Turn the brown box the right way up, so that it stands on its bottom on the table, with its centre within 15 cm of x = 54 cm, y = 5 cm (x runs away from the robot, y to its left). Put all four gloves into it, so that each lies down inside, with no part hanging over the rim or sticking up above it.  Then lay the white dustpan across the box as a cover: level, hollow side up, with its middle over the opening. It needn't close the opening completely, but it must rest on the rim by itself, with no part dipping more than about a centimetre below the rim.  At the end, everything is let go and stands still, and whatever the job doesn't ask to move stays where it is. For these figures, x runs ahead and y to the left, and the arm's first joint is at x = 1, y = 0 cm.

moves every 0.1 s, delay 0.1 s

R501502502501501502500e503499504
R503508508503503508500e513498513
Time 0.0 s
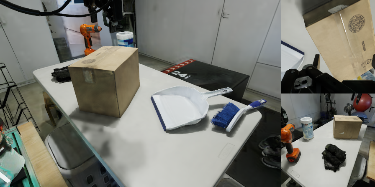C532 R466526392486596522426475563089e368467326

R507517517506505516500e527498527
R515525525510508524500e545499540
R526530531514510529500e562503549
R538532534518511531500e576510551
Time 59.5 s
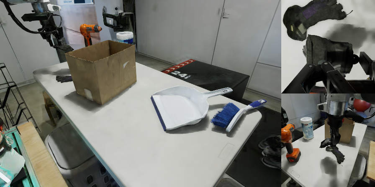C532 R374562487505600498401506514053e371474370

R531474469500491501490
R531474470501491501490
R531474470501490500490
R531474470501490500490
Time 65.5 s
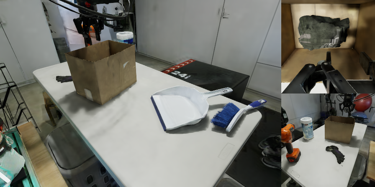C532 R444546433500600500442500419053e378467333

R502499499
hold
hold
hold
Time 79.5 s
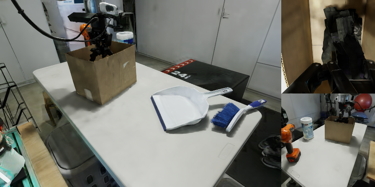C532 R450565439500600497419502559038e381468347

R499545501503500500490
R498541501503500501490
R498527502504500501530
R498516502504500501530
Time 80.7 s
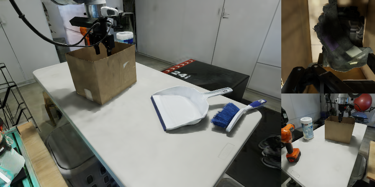C532 R451559440500600500419500559079e381468346

R496445499500500500510
R497470500
R498490500
hold
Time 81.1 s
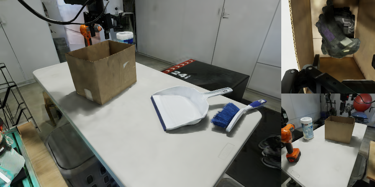C532 R451545439499600502419499558089e380467341

R498501501
hold
hold
hold
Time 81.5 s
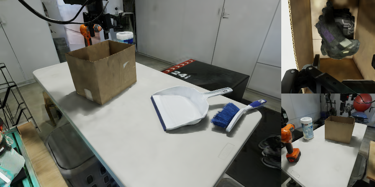C532 R450546439499600500418500558089e380467342

R501498500
hold
hold
hold
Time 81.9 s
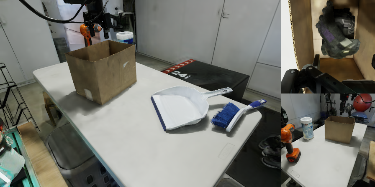C532 R450545439500600500419500559089e380467342

hold
hold
R506500500500502499500e501500504
R523500502498507497500e505502514
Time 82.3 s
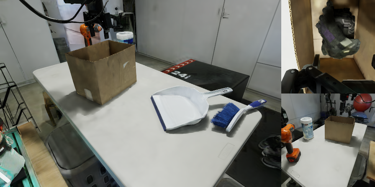C532 R450545439500600500419500559089e380468343

R549500503497515494500e512505529
R577502503495523492500e522511546
R603508501494530490500e534518560
R621516497493534489500e548528568
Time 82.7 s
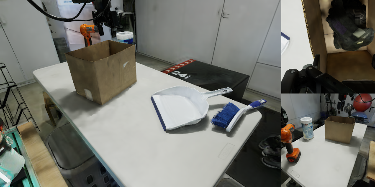C532 R467544438507600496433508574089e385470351

R631525491493537489500e562538569
R634535484494538490500e573548563
R596528489496527494500e558540544
R591532483497526495500e560545534
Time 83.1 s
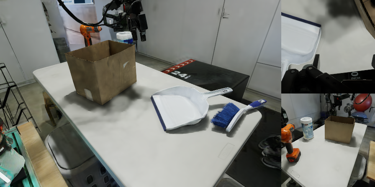C532 R504552432515598486465519592089e399478365

R587533476498527495500e561548524
R586534468498528494500e561550516
R578535465499524496500e556548510
R557528474500517497500e544539505
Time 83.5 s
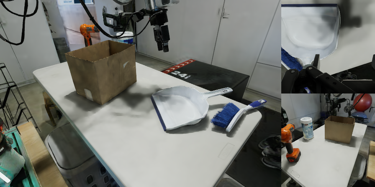C532 R527562422516596478492524597089e413489372

R533517488501510499500e528526502
R515506499501505500500
R504499504
R501497504
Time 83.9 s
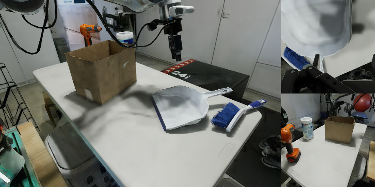C532 R535566419516596476501524597089e421497373

hold
R502501499
R502503498
R502503498
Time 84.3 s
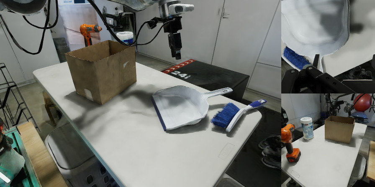C532 R535565419515596476501524597089e422497373

R501502499
hold
hold
hold
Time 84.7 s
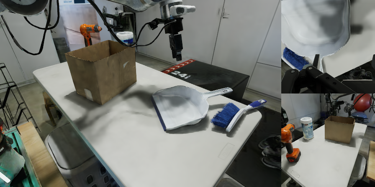C532 R536566419515596477501523597089e422498373

hold
hold
hold
R499513500500499500489
R498527500500499500489
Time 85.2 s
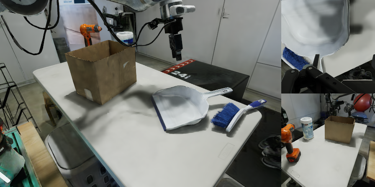C532 R536566419515596477501523597086e423498373

R498540501500499500481
R498548501501499499490
R497550501501500499481
R496549501501501499490
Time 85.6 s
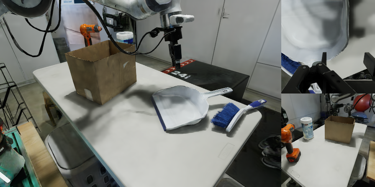C532 R536576419514596477500523597066e423499374

R496547500501501499482
R496546500501501498491
R498546497501501498490
R500546495
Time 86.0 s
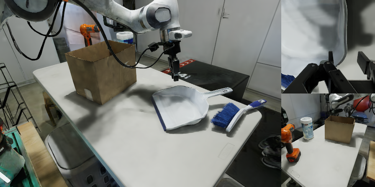C532 R536592420514596477500523597047e425502375

R501539494501501498493
R502532492501501498495
R502520493501501498484
R501510494501501498487
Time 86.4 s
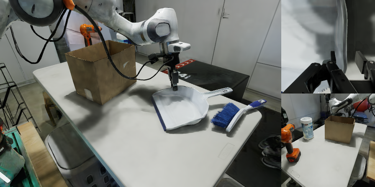C532 R536603418514596477499523597037e426505376

R500503496501501498463
R500500497501501498473
R499499497501501499475
R499499497501501499485
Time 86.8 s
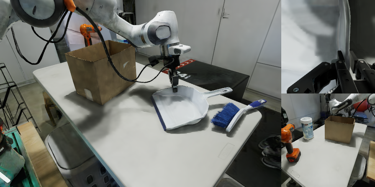C532 R536604418514596477499524597013e427505376

R497491498500501499488
R495482499499501499488
R492466500493501499488
R488453501488501500490
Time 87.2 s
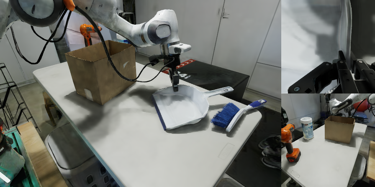C532 R537601418516596476500525597011e426505376

R486443503484501501490
R487440506482501501492
R493455504486501500492
R499473502491501499492
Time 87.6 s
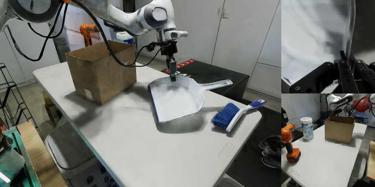C532 R532585419515591462500538592008e423503378

R503489500495501500492
R504497497496500500492
R504498497496500500492
R503497499497500500492
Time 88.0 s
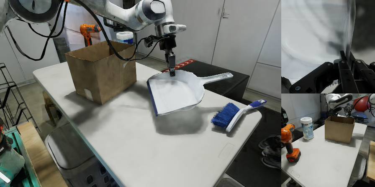C532 R532583418515590460501541591008e423504380

R502496501
R502496502
R501496502
R500498501
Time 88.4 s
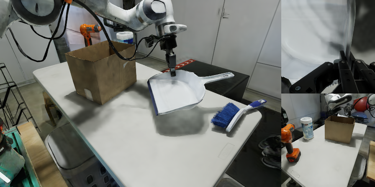C532 R533583419515590458501542591008e423505381

hold
hold
hold
hold
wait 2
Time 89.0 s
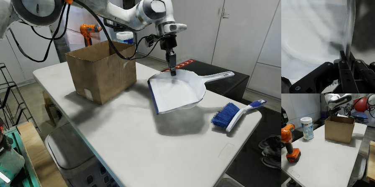C532 R533582419516589458501542591008e423506381

hold
R484482503500495501492
R469464507499491500493
R454447510499488500492
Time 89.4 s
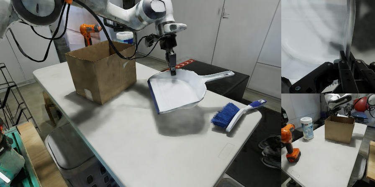C532 R533581419516589458499543590008e422504381

R441436511500487500493
R435434509500486501493
R432436505500486501493
R432441503500485501493
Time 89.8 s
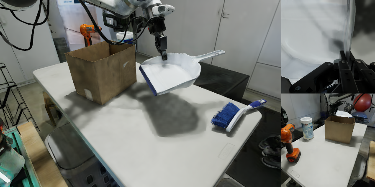C532 R519560426524588459486545588008e410491377

R433445503500485501493
R438458503500486501493
R443469502500488501493
R446482502500489501493
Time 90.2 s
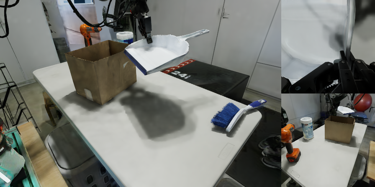C532 R503545429529588463474545586008e399480370

R447490503500490500493
R447495504500490500493
R447498505500490499493
R447499506500491499493
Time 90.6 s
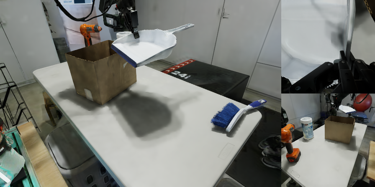C532 R489542432531588464465546582008e391475364

R448500506501491498493
R448500507502492498493
R449500507502492497493
R449500508503492497493
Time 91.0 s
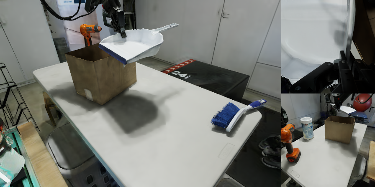C532 R475542435534588466457547577008e385471359

R450500508503492497493
R450501508503493497493
R451500508503493497493
R451500508503493497493
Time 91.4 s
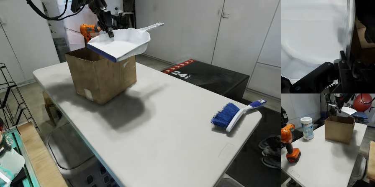C532 R461542438536588468451547573008e380469354

R452500508503493497493
R452500508503493497493
R452500508503493497493
R451500508503493497493
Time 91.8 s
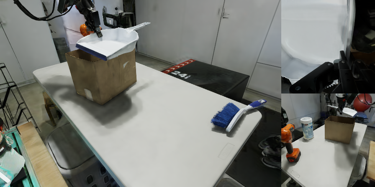C532 R447542442539587472445547569008e376468350

R451499508503493497493
R451499508503493497493
R452499508503493497493
R453503507502493498493
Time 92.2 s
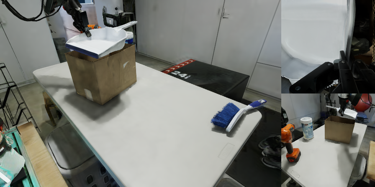C532 R433542446543587475439548563008e373467348

R454507506502493498493
R468515502502496498493
R481522500503498498493
R493521498503500499493
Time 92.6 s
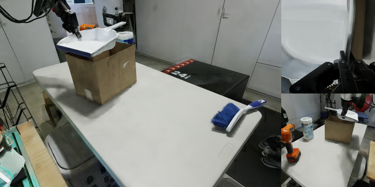C532 R423544448545586477435549559008e371467346

R500519498504501499493
R501511499504501498493
R501506500504501498493
R500503501504501498533
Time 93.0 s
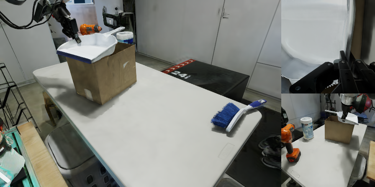C532 R422550447545586477435549558008e371467346

R500501501504501498533
R500501501504501499531
R499501501504502499521
R498502500504501499511
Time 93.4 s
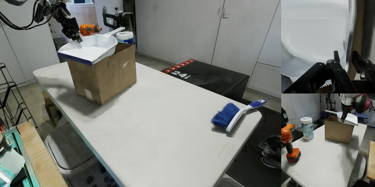C532 R423550448545586478435549559039e371467346

R498502499
R498501499
hold
hold
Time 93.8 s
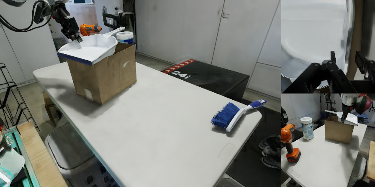C532 R422550447546587480436548560040e371467345

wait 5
R500501501
R496492503
R492484504
R485471507
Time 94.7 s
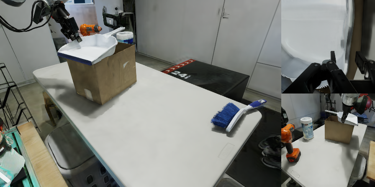C532 R422549448546587481436548560040e370467344

R480460508
R475450509
R471446510
R476461508498501503500
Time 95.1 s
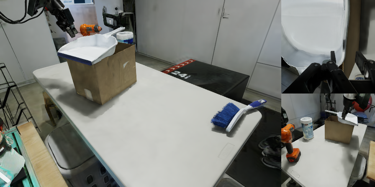C532 R417537450549585482437549561040e369467344

R483477505498501504500
R490492502497501504500
R494499501497501504500
R494501501497501504500
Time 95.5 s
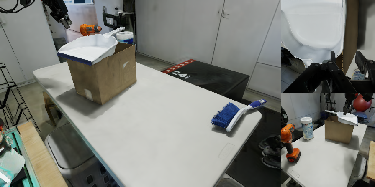C532 R414531451549585483438548561040e369467344

R494500501497501504500
R495500502497500504500
R496499502498500503500
R498499502
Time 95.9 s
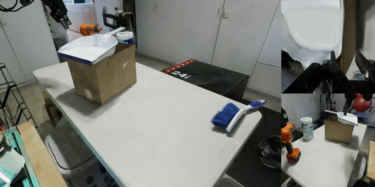C532 R413532451546586480437548561040e369467346

hold
hold
hold
hold
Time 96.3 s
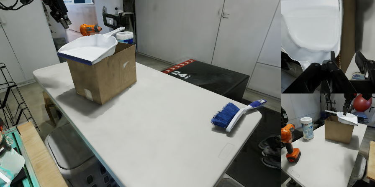C532 R412531452545587479436548561040e370467347

hold
hold
hold
hold
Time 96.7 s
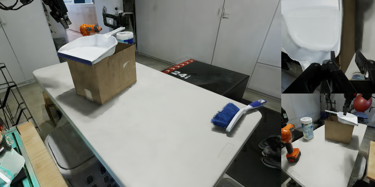C532 R412531452545587479436548560040e370467347

hold
hold
hold
hold
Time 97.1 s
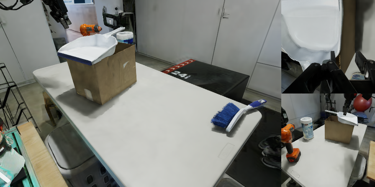C532 R412531452545587479436548560040e370467347

hold
hold
hold
hold
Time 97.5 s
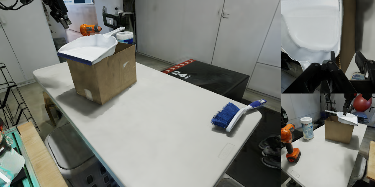C532 R412531452545587480436548560040e370467347

done
